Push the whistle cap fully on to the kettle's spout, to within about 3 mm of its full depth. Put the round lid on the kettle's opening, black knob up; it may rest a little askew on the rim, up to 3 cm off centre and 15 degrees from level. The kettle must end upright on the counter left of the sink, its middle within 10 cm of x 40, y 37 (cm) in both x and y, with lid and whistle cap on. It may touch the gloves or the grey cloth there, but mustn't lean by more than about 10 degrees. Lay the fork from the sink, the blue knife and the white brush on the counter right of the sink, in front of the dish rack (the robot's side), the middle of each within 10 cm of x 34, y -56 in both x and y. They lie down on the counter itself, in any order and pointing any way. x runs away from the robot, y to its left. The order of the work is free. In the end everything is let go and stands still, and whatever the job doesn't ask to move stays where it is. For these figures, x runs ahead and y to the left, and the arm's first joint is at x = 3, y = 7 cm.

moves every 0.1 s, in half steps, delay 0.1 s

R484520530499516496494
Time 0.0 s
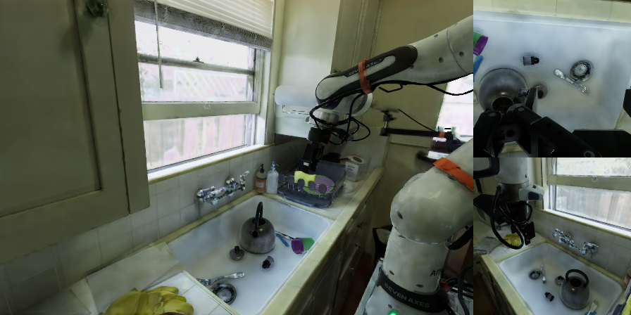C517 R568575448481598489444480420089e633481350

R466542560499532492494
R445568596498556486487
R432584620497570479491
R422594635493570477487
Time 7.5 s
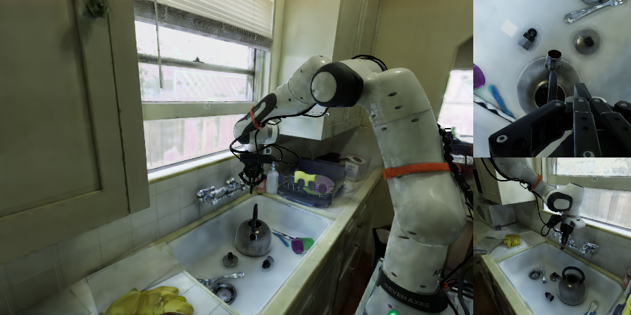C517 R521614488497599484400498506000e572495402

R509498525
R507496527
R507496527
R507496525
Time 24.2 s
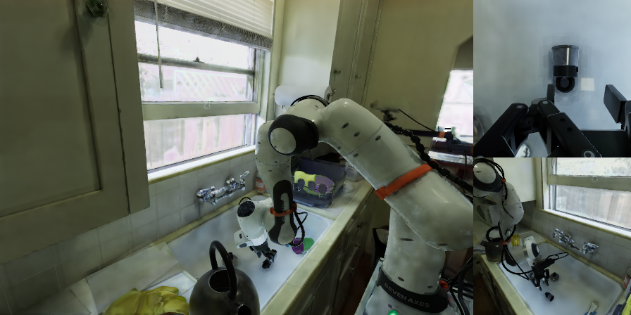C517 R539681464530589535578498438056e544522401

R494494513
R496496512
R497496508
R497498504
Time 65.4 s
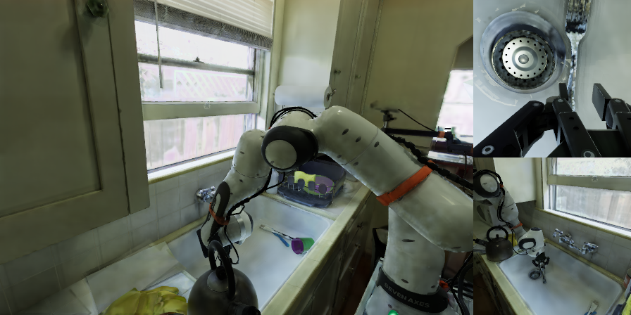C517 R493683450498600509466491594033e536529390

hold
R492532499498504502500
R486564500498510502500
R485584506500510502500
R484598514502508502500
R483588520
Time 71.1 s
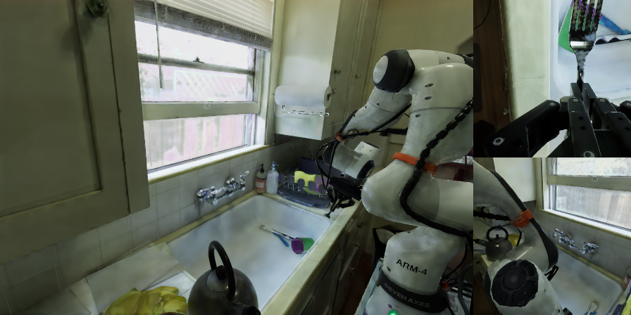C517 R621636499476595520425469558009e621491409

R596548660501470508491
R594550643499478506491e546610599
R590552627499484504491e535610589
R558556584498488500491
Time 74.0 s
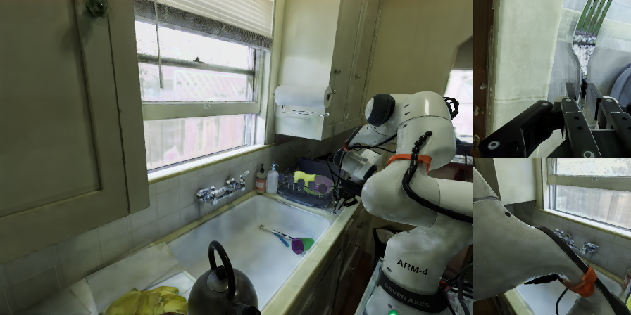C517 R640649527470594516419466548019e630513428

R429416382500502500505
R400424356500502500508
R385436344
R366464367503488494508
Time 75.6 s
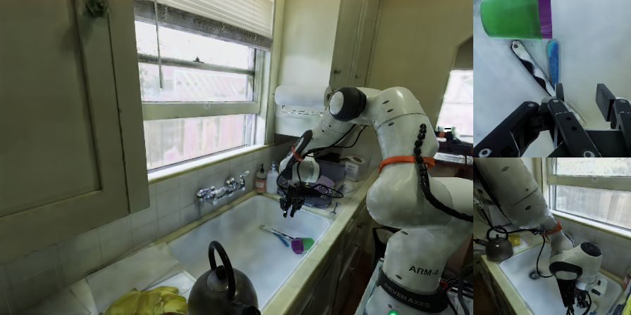C517 R571657512487599497409487461040e599512431

R459584565511412481500
R472594573508426485500
R486602579508442489500
R504598577505464495500
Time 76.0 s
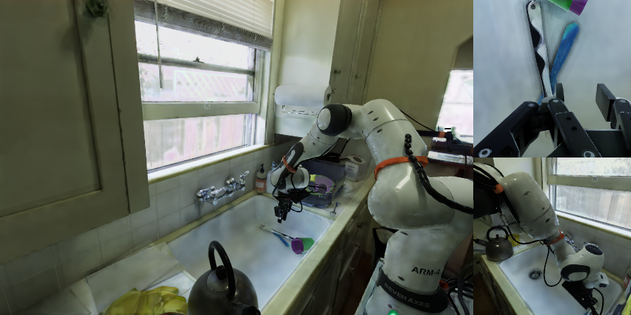C517 R566669520498600498432497427040e594525437

R517590571504480499500
R511562552502490500500
R503534537
R493514523
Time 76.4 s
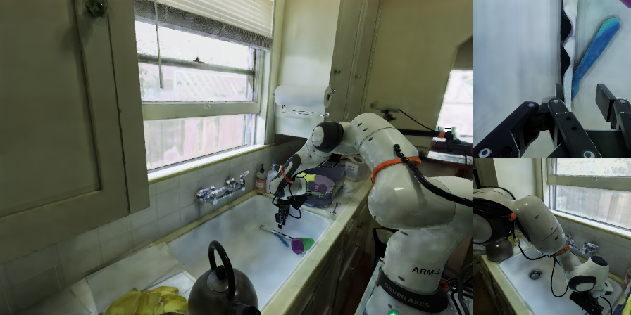C517 R569681528501600499441499419040e594539442

R490502515
R491500509
R491502505
R492504503
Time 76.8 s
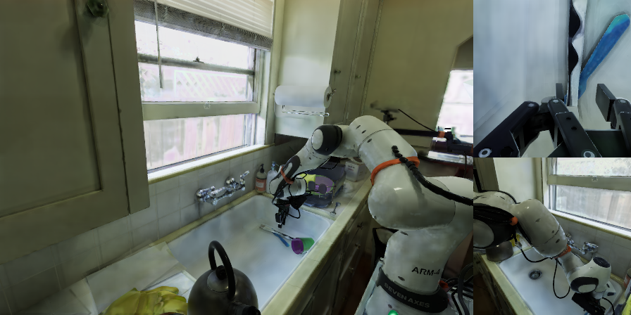C517 R569681529501600499441500419040e594541442

R492504501
R494504499
hold
hold
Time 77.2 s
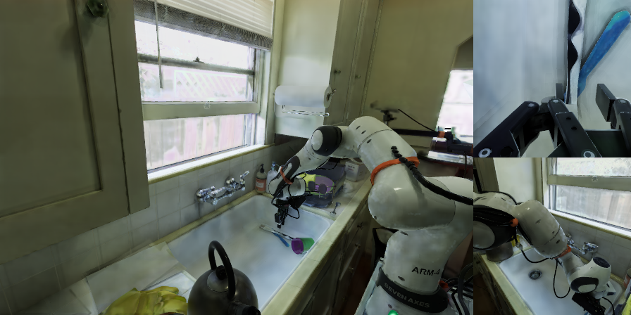C517 R568682530500600499442500419040e594542442

hold
hold
hold
hold
hold
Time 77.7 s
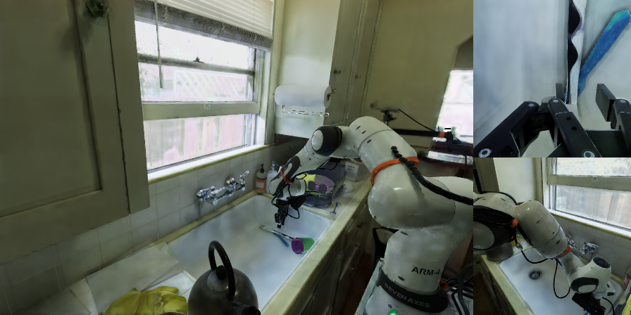C517 R568682530500600499442499419040e594542442

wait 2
R523516481504500497493
R547532464507500495493
R565554450509498493495
R576564443509500493500
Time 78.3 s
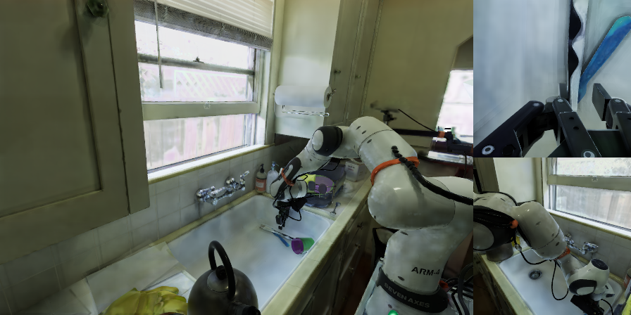C517 R571686527501600501442501418033e595542443

R558560457507500495500
R536554474504500497500
R517536490
R508522499
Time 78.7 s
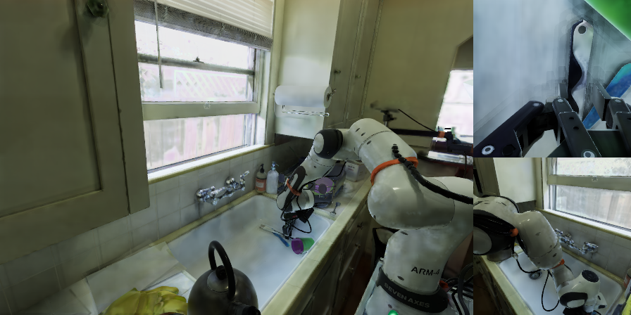C517 R578695521502600502443503418033e596544443

R507514507
R507512511
R507508511
R507508509
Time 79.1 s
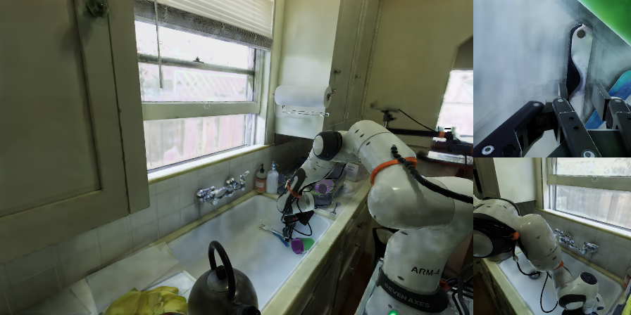C517 R578696521502600502443503418033e596546444

R507508509504500499467
R507508507504500499467
R507508507504500499470
R508510503504500499480
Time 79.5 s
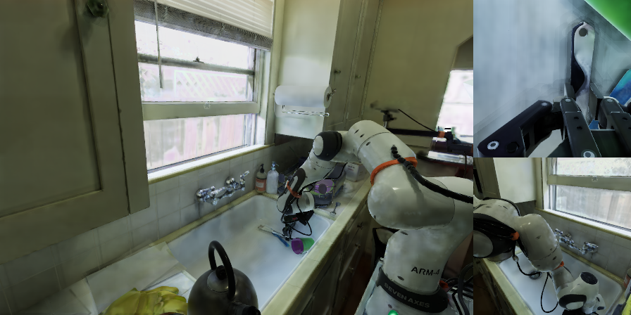C517 R578696521502600503443503418020e596546444

R508510503502500498480
R506510499502500498480
R500500500500500500490
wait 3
R500504500500500498514
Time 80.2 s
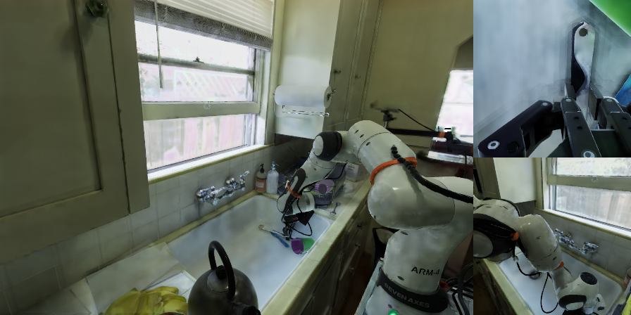C517 R578696522502600504443504418020e596546444

R500508500500500498513
R500508500500500498480
R500508498500500498473
R498508498500500498470
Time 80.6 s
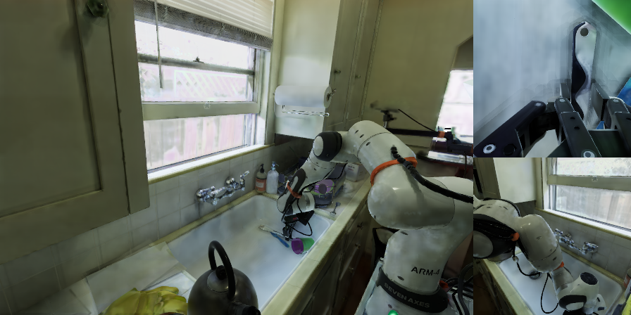C517 R578696522502600504443504418025e596546444

R501508496498500498480
R501508496498502498480
R501508496498502498480
R501508496
R501508496
R501508496
R501508496
R501508496
R501508496
R501508496
R501508496
R501508496
R501508496
R501508496
R501508496
R499466504
R500424512
R502370502498512498490
R504324488496522497490
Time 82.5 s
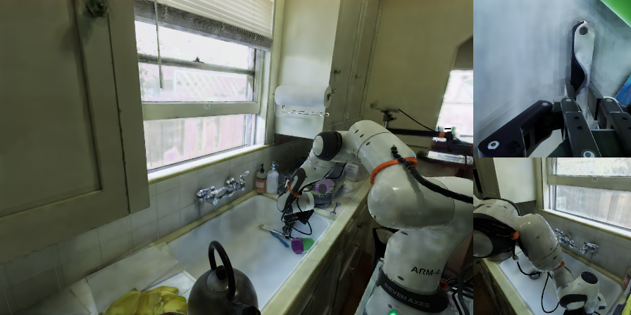C517 R578694524502600505443505418020e596544443

R510296457496536497490
R517280430494546497490
R527294385492550497490
R532316347492552497490
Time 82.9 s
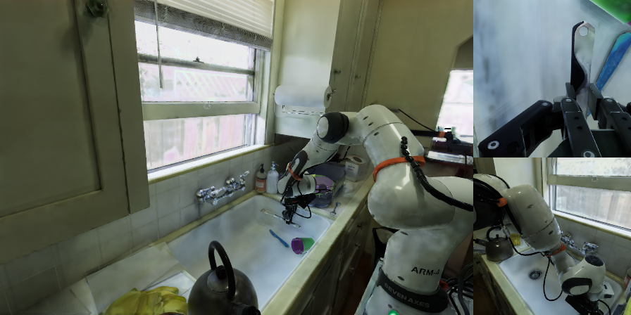C517 R578670525502600507432506427020e596526438

R538350317490566499490
R542376300492578499490
R548402288492588499490
R548416284496592499490
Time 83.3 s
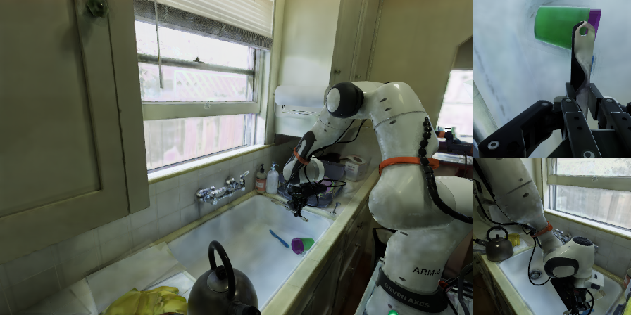C517 R584651507505600502413505451020e596504424

R552430285498594502490
R554438287500594502490
R565444311499596504490
R572446336501600504490
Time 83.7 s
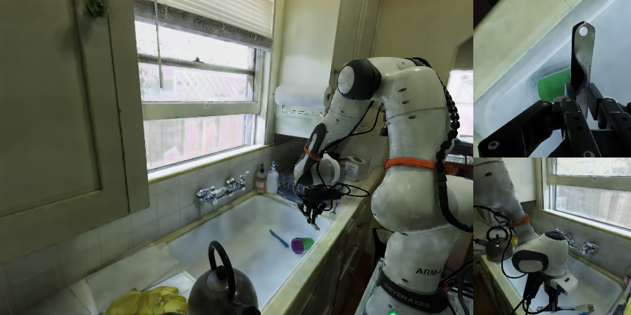C517 R594645477506600497400506499020e597490408

R592450395501584504490
R610456446503568504490
R619464514503546504490
R623474561501530504490
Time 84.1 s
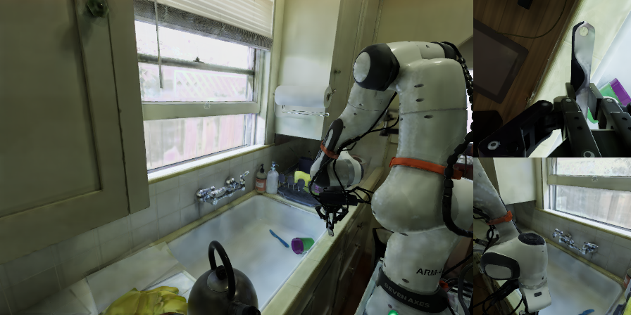C517 R608641467505600496405506531020e602485400

R616484598499516504490
R611494622497510504490
R605504635496506503490e508558592
R602510643494504503490e509570602
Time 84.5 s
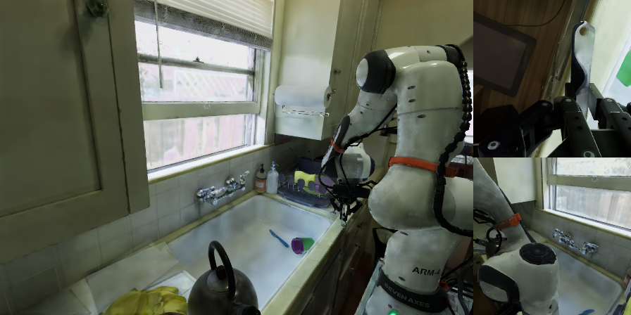C517 R628637481505600499408505540020e606487405

R600514646494502503490
R600514648494502503490
R602518648495502505490
R604520649495502505490
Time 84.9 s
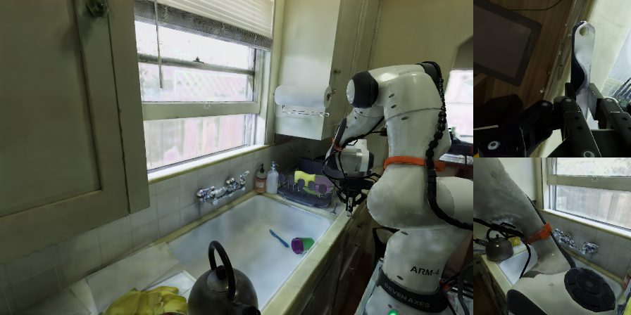C517 R644638503506600498409506541020e609498419

R593528635495502505490
R580534626497502508490
R545540587497502508490
R515544554497502510490
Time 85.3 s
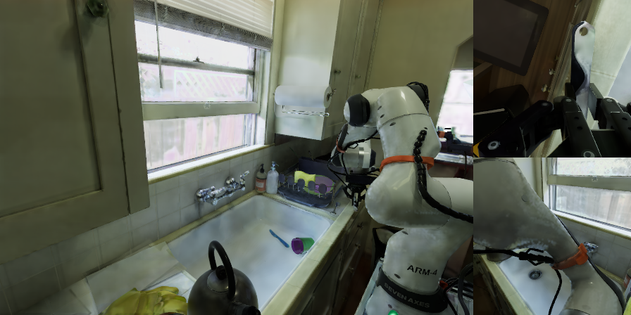C517 R661642521507600497409508541020e614512431

R494536528497500510490
R484522516499500510490
R481510510499502510490
R483502506501502510490
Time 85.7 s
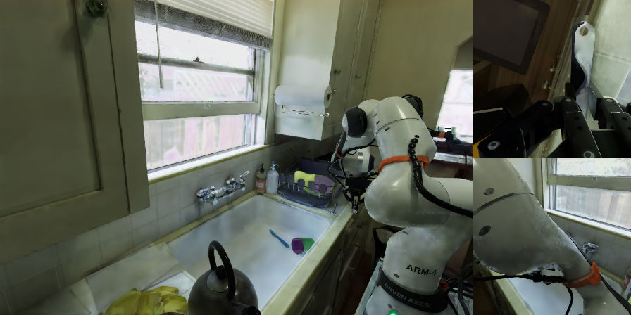C517 R663649525507600496409508541020e617520436

R485496504501502508490
R486492502501502508490
R486492502501502508514
R486492502501502508511
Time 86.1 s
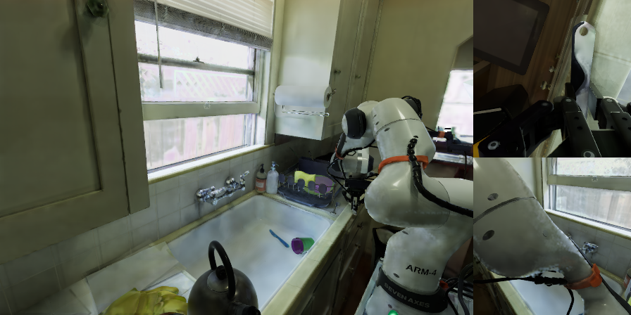C517 R663650525507600496409508541020e617521436

R486492502501502508511
R486492502501502508500
R488492500499502508500
R492492499499502506500
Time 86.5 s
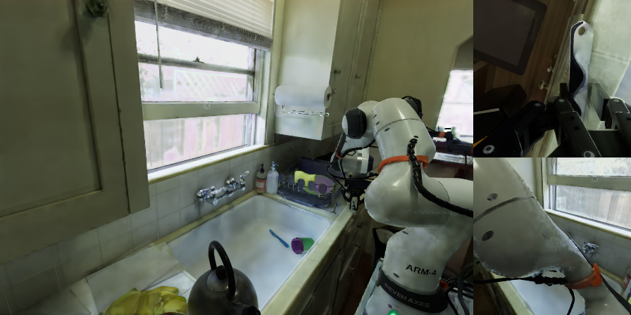C517 R662650526505600496409506541031e617521436

R494492497
R497494496
R497494496
R497494496
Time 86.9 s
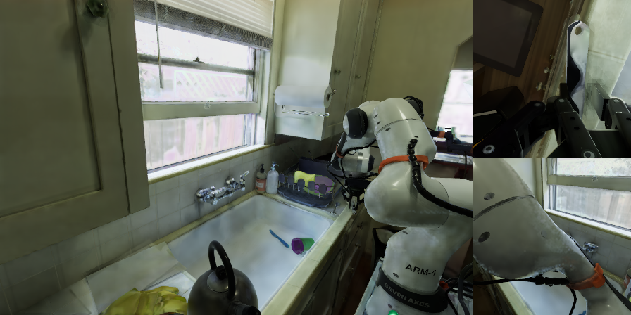C517 R662649526503600496409505542031e618521436

R496496497
R498496498
R499498496
R499500496
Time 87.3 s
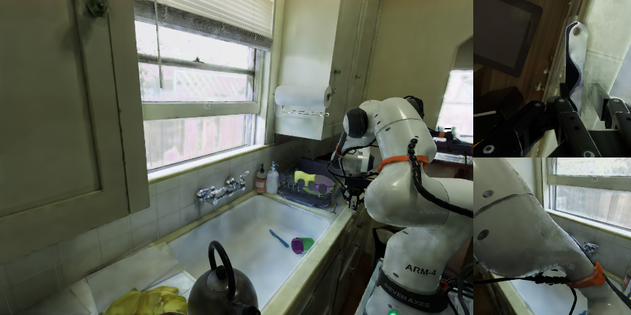C517 R661649526503600496409504542031e618521436

R501500496
R501502496
R501502496
R501500496
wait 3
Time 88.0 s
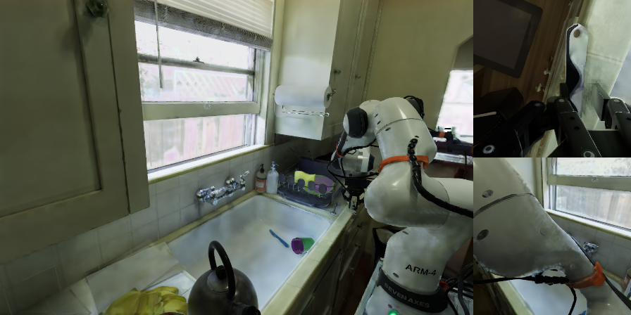C517 R661649526503600496409504542031e618520436

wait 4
R488474484
R476446467
R434440437500492500500
R399442412500484498500
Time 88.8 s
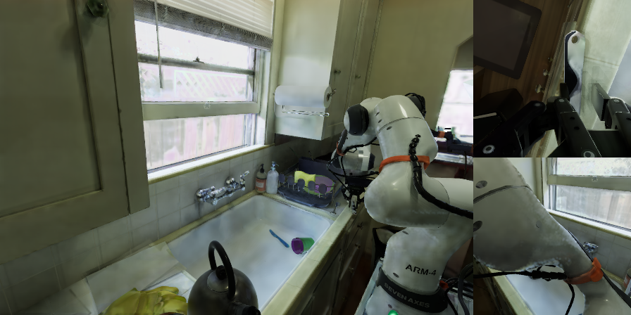C517 R659646524502600496409504542031e616517433

R368460396500480498500
R354476386503478496500
R346492397503476496500
R344502411503478496500
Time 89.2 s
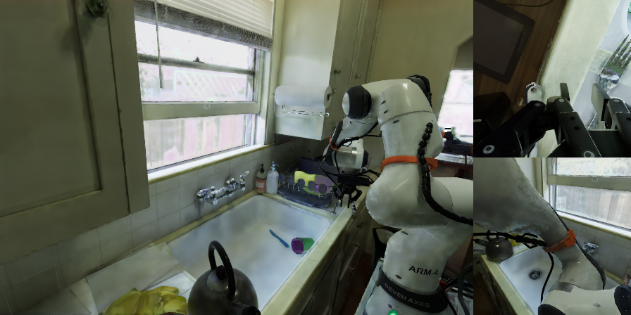C517 R640641511501600495406503533031e609504425

R344514443504478497505
R344524471504480497505
R348538502504482497500
R351548525504482497500
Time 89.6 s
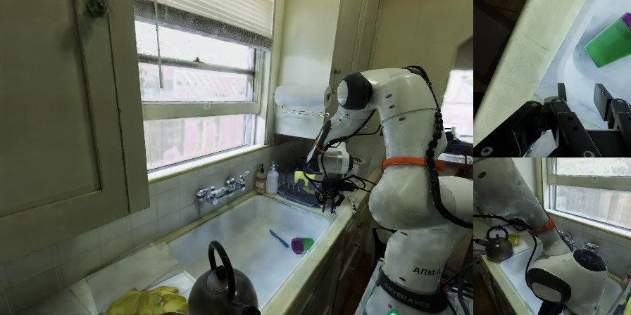C517 R613643502501600496402502519036e600498419

R359560548504482497500
R362572565504484497500
R366586581504480497500
R367596589504474497500
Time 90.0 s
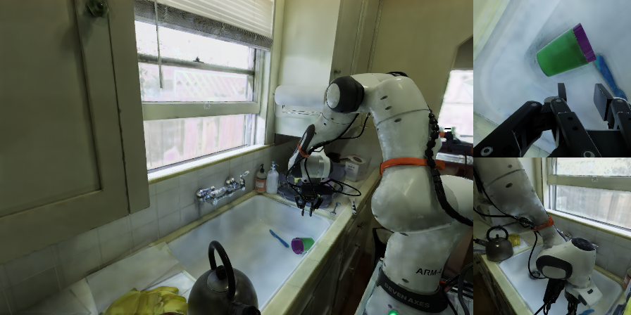C517 R586650504500600497400500505036e592504423

R389606590504454497500
R410614589506436499500
R447624578506430501500
R475630569506432503500
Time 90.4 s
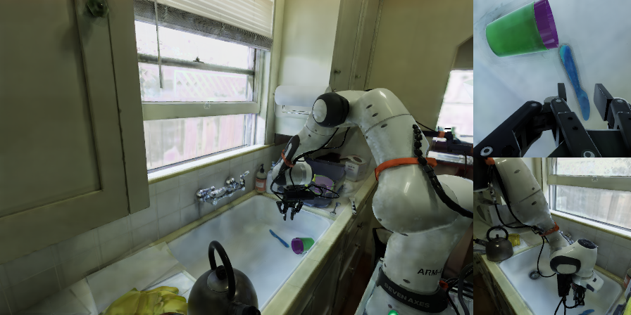C517 R570661511500600498402500482036e587514430

R496624558504454501500e502620559
R506616549504474501500e500612548
R503584541504488501500
R498554534504494501500
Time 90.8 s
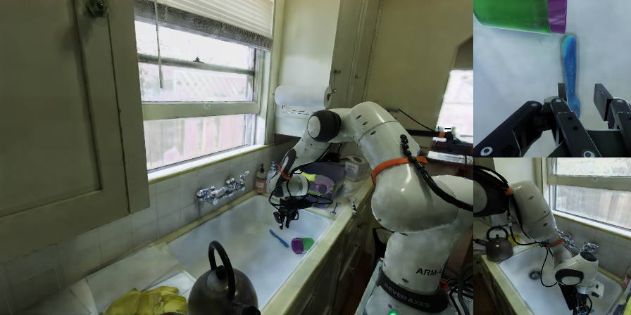C517 R569676515500600498408499460036e586527436

R496530530
R496518528
R499514524
R499516520
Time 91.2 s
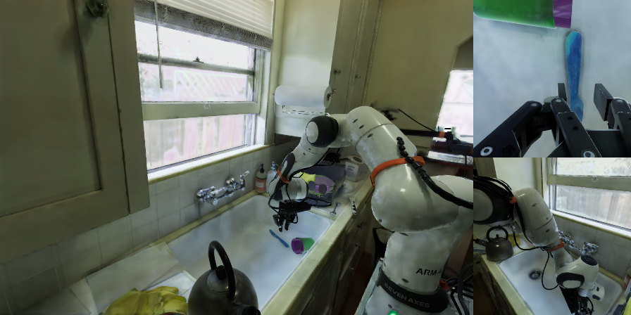C517 R569680517500600499409500458036e586531438

R500518514
R503516510
R503510506
R501504504
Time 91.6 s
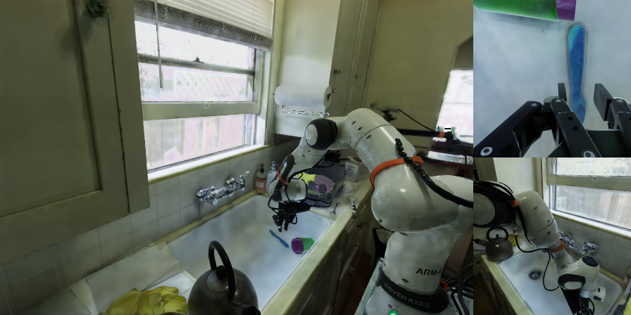C517 R569682519500600499409500458036e586533439

hold
R498496500
R498496498
R499496496
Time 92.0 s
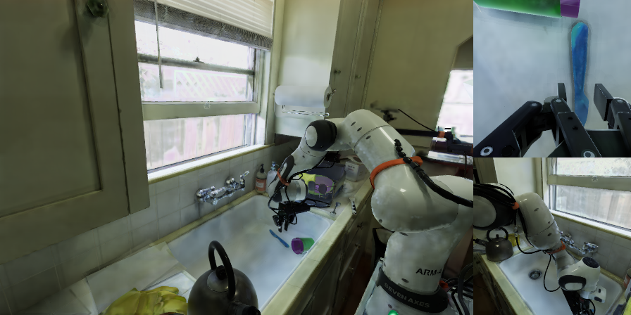C517 R569682520500600500409500458036e586534439

R499496496
R499496496
R499496496
R501496496
R501496496
R501496496
R501496496
R501496496
R501496496
R501496496
R501496496
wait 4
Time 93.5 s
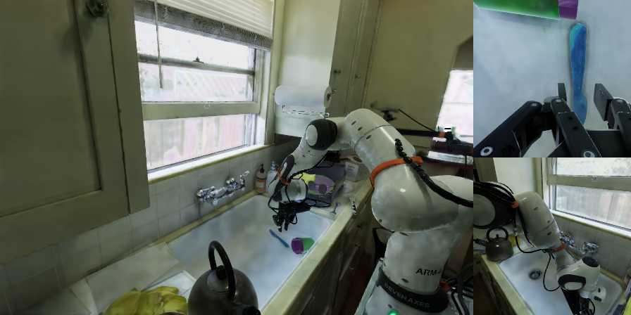C517 R569682519500600500409500458036e586534439

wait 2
R494528499500492500500
R488556496500486500500
R488576496500486500500
R490592501502488500500
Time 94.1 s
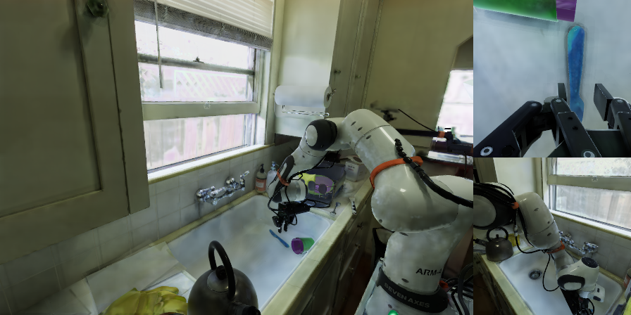C517 R568684518499600499411499455036e586535439

R494582511502492498500
R498568518
R499548524
R499536524
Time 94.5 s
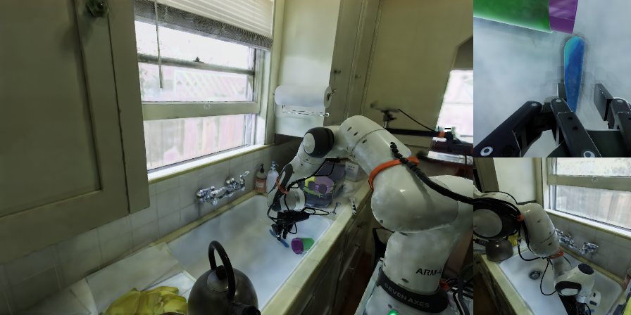C517 R567693515499600499412499453036e585541440

R499530522
R499530520
R500526518
R500524516
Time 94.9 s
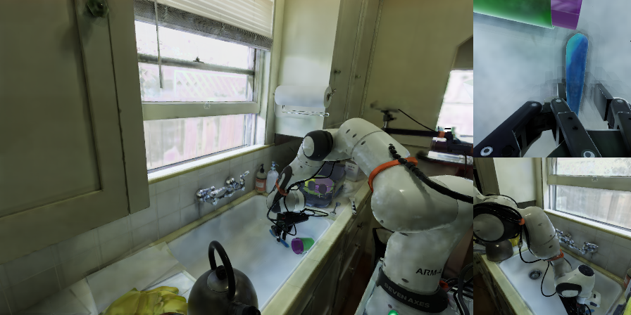C517 R567695516499600499412499453036e585544441

R500522516502498498464
R500520516502498498464
R500520516502498498468
R500520514502498498478
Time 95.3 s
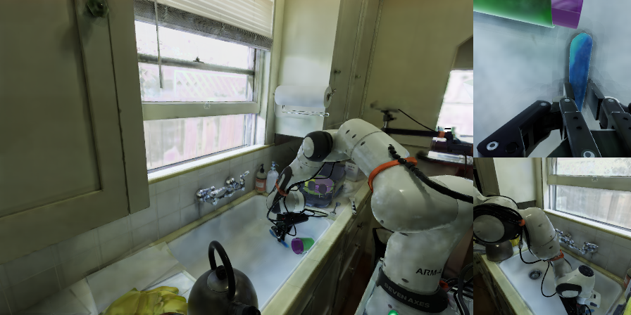C517 R567695517499600499412499453020e585544441

R500518512500498498483
R503518508500498498483
R503518506500498498483
R503518504
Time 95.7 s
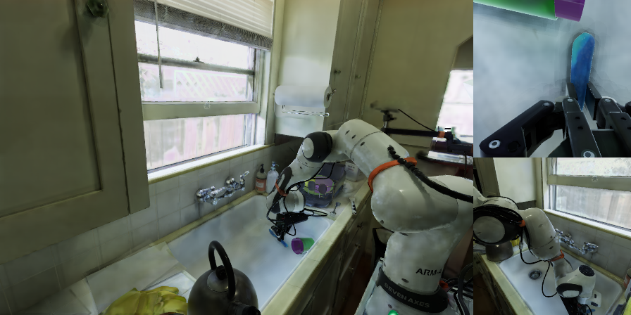C517 R566695518499600500412499452017e585545441

R503518504
R504518503
R504518503
R504518503
R504518503
R504518501
R504518501
R504518501
R504518501
R504518501
R504518501
R484488516
R466456532
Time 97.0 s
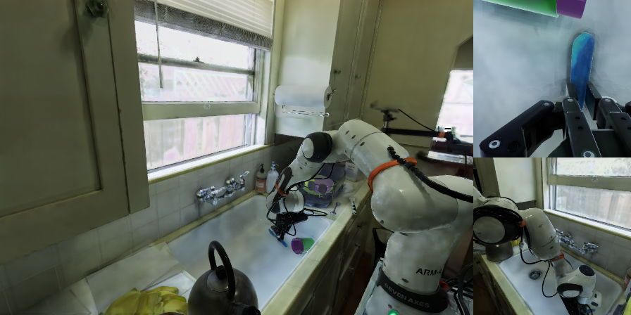C517 R566695518499600500413500451017e585545441

R460406525498506498490
R464362509496512497490
R498340466494524497490
R532330424492532497490
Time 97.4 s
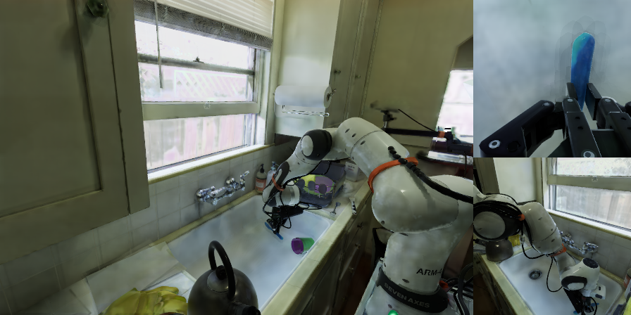C517 R560686524498600502412500452017e584540439

R566336384492538497490
R581340357490540497490
R589346348492542497490
R591348347494544497490
